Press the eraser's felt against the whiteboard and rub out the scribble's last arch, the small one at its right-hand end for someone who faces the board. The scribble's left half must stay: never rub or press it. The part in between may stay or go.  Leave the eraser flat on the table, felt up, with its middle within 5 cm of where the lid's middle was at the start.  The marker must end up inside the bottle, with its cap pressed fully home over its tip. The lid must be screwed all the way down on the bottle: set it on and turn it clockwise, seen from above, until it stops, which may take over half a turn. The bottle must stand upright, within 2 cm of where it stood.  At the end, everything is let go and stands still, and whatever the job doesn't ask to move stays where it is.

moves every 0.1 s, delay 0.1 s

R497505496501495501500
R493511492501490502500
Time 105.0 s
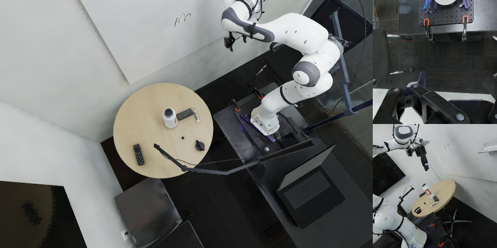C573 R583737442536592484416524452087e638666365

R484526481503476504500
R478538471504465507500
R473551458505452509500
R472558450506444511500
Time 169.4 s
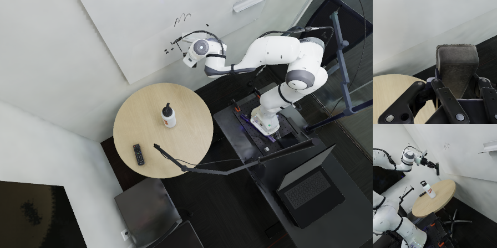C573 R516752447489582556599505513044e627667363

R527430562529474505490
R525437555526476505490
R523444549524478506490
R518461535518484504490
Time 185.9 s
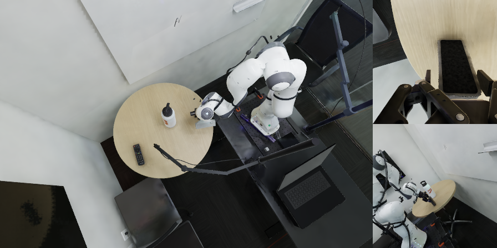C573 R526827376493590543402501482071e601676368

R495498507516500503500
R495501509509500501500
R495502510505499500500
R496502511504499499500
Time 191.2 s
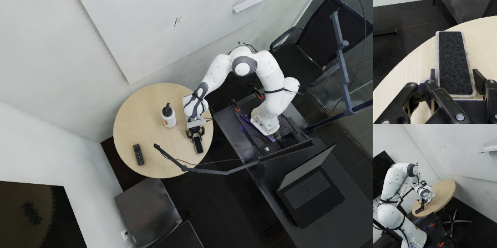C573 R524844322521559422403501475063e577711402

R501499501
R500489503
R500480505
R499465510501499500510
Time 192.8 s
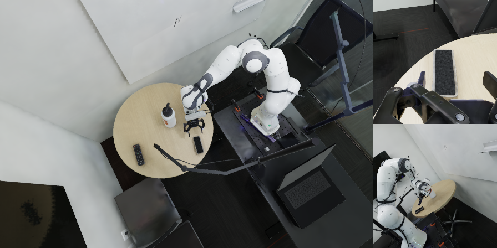C573 R521824327521558421404500474087e586697399

R504497502e505492495
R502498502e503493494
hold
hold
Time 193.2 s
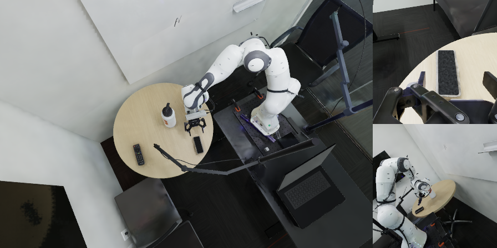C573 R523823328521559422403502475087e587695399

hold
R499502499
R499502499
R499502500
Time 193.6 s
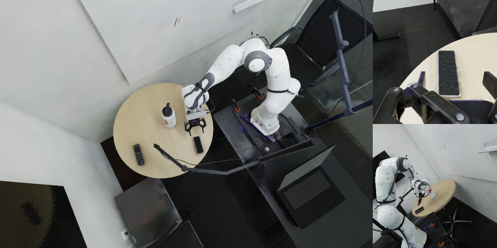C573 R523822328522559422403502475087e588694398

R498501500
R498500501
R497499501
R498499500
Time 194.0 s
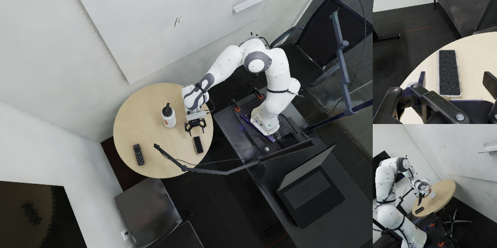C573 R523823328522559422403502475087e587694398

hold
hold
hold
hold
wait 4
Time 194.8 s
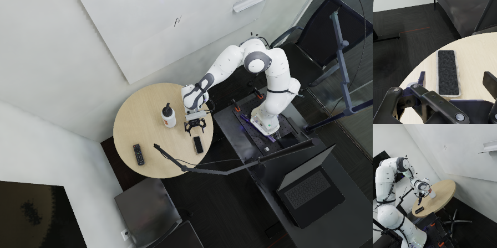C573 R523823328522559422403502474087e587694398

hold
hold
hold
hold
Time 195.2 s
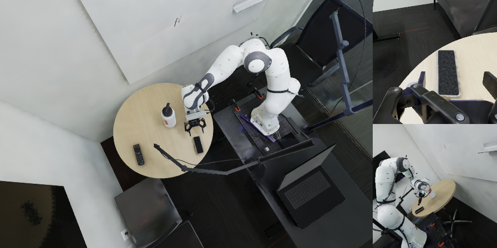C573 R523823328522559422403502474087e587694398

hold
hold
hold
hold
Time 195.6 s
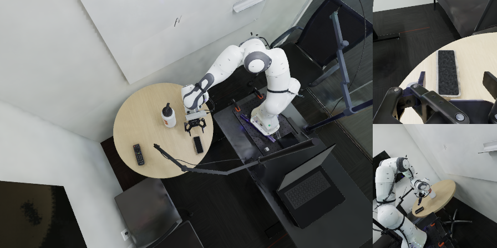C573 R523823328522559422403502474087e587694398

done
